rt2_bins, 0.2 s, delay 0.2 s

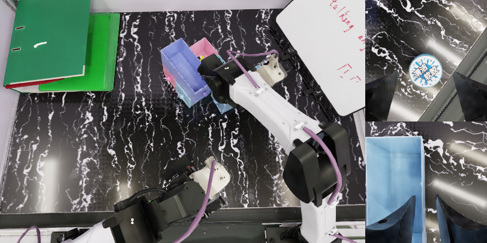R 415 -180 69, 31 -67 -67, -91 -42 0, 28. L 155 -5 118, 39 -56 -73, -82 -57 0, 84. Camera 141 26 762, 27 0 -96, -2 -100 -1

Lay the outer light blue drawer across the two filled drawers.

0 128 128 128 128 128 128 171 128 128 128 128 128 128 2
